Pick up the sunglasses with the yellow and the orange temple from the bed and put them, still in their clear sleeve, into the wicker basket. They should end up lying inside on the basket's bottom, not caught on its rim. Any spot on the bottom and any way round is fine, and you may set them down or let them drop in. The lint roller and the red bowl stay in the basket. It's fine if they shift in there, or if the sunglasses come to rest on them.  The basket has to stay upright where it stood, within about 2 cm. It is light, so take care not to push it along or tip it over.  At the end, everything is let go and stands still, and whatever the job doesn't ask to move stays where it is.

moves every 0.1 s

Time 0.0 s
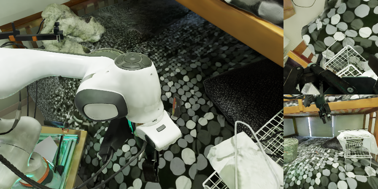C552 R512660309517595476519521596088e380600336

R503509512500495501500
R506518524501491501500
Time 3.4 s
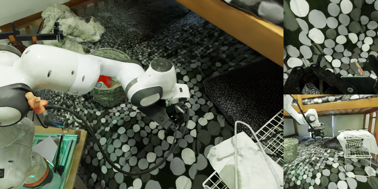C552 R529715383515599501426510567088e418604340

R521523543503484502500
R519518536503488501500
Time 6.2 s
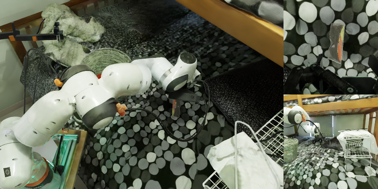C552 R549748439502599515401500516088e458642361

R510503507
R509502505
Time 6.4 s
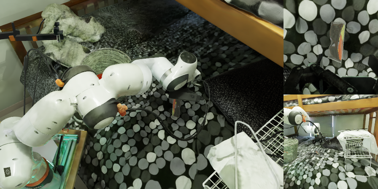C552 R549748440502599515401499516088e459643361

R508501502
R507500501
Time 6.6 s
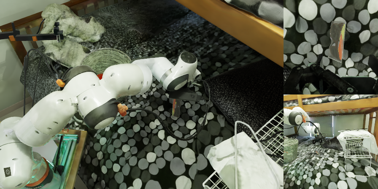C552 R549749441502599515401499516088e459644362

R507499500
R507499500
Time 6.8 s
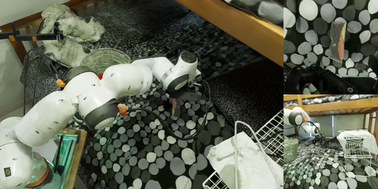C552 R550749441502599514401500515088e459644362

R506499501
R504500501
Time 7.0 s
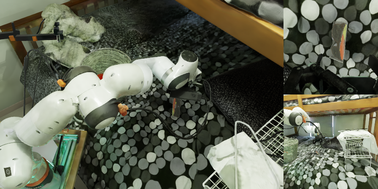C552 R551748441502599513401500515088e459645362

R502501501
hold
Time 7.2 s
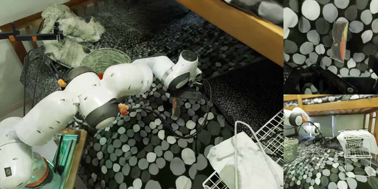C552 R551748441502599513401500516088e459646363

hold
hold
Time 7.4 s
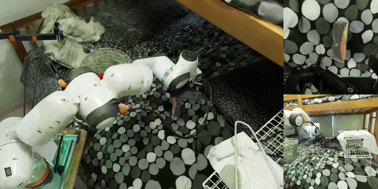C552 R551749441503599513401500516088e459646363

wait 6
R499514503
R500528507501502500500
R500532508
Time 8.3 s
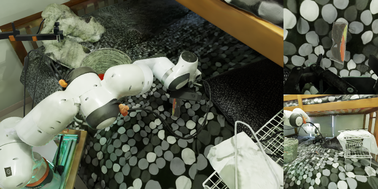C552 R550752441501599512401499517088e460647363

R503541511
R506545513502502498500
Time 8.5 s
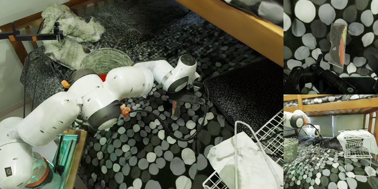C552 R549757442501599512402499517088e461650364

R508538513502502497500
R509540513502502497500
